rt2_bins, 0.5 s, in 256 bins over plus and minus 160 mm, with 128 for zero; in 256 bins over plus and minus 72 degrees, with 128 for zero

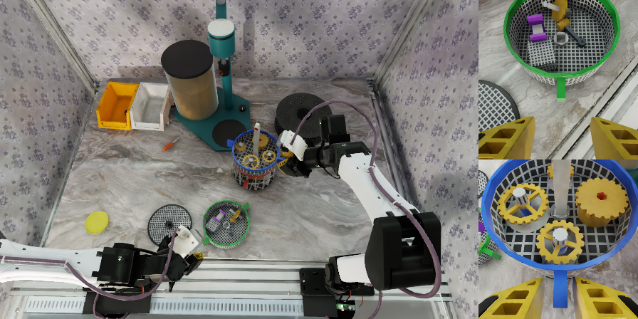R 312 -159 145, 27 69 -67, 93 -36 1, 22. L 76 97 61, 45 -49 -75, -74 -67 0, 43. Camera -84 -49 877, 48 2 -88, 1 -100 -2

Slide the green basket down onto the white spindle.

0 119 102 152 128 128 125 193 138 111 119 123 127 127 134
